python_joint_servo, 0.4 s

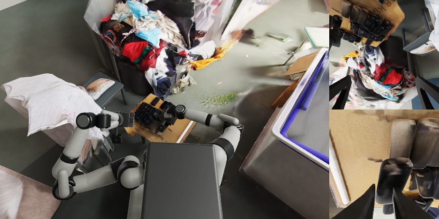R joints -56 28 -73 -100 -37 5 -76, 416 16 102, 9 -4 -100, 46 89 0, 24. L joints 52 83 117 -136 26 -66 -91, 272 246 371, 56 -2 -83, 0 100 -3, 89. Camera -198 22 1186, 55 2 -83, 6 -100 2
right.servo_j([-0.973, 0.491, -1.282, -1.752, -0.651, 0.082, -1.333])
right.gripper.move(0.024)
left.servo_j([0.908, 1.455, 2.043, -2.373, 0.448, -1.155, -1.588])
left.gripper.move(0.089)

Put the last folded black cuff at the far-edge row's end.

right.servo_j([-0.967, 0.479, -1.256, -1.685, -0.662, 0.030, -1.320])
right.gripper.move(0.000)
